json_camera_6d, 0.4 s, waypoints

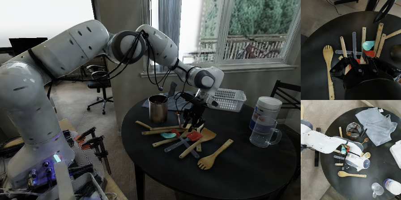R 206 155 828, -39 89 21, -50 -40 77, 39. Camera 621, -2 -89 -45
{"arm": {"position": [0.206, 0.155, 0.828], "rotation": [-0.774, -0.200, -0.600, -0.495, -0.399, 0.772], "gripper": 0.039}}

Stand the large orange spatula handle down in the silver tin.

{"arm": {"position": [0.213, 0.231, 0.867], "rotation": [-0.760, -0.233, -0.607, -0.498, -0.391, 0.774], "gripper": 0.038}}
